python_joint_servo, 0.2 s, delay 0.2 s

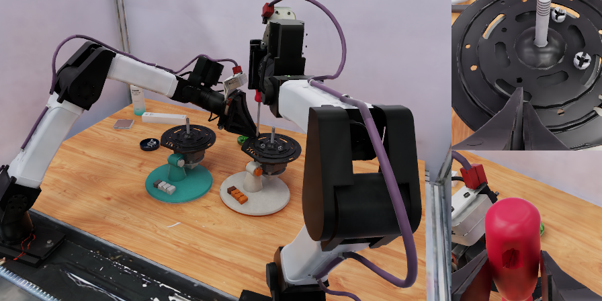R joints 24 64 53 8 -1 0, 363 -139 333, 90 42 -5, 42 -91 -1, 28. L joints -32 131 103 -1 63 27, 409 -116 154, -13 -97 -22, -99 13 0, 0. Camera -369 -308 585, 81 28 -52, 33 -94 1
right.servo_j([0.421, 1.113, 0.928, 0.138, -0.012, -0.002])
right.gripper.move(0.028)
left.servo_j([-0.556, 2.286, 1.789, -0.012, 1.093, 0.475])
left.gripper.move(0.000)

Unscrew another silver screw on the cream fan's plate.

right.servo_j([0.654, 1.178, 0.949, 0.216, 0.665, 0.016])
right.gripper.move(0.000)
